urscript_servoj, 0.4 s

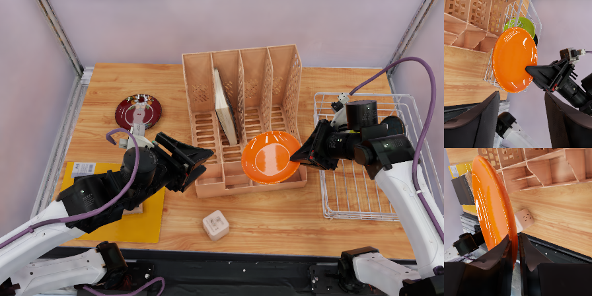R joints 12 64 64 -50 -28 40, 239 -155 241, 47 56 -68, -11 -73 -68, 7. L joints -56 48 55 -31 -20 -90, 188 68 310, 75 -53 -40, 24 -34 91, 46. Camera -172 8 961, 52 2 -86, 2 -100 -1
servoj([0.2160, 1.1084, 1.1144, -0.8681, -0.4800, 0.6898]) # right
rq_move(234) # right
servoj([-0.9831, 0.8333, 0.9608, -0.5418, -0.3419, -1.5678]) # left
rq_move(116) # left

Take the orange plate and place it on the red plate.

servoj([0.4012, 1.0438, 0.9129, -0.4145, -0.5121, 1.0927]) # right
rq_move(255) # right
servoj([-0.9869, 0.8372, 0.9470, -0.6204, -0.3812, -1.5615]) # left
rq_move(114) # left
